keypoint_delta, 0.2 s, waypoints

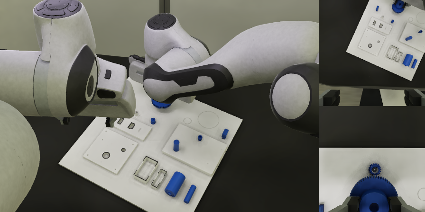R 8 895 732, 1 100 2, 88 0 -48, 33. L -146 654 469, 1 100 -1, 100 -1 -8, 78. Camera 955, 0 79 61, 100 0 0

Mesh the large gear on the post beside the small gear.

R492506507512500486482500502 L500500500504500500495500500
